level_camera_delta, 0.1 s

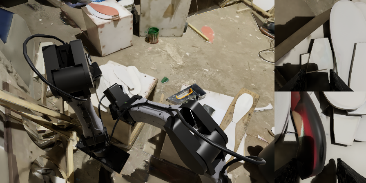R -73 692 407, -19 82 53, 93 -2 35, 48. L -204 678 576, 15 89 43, 87 -33 37, 30. Camera 704, 0 81 58, 100 0 0

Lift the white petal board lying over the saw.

R495503503501500499501 L500500500500500500487
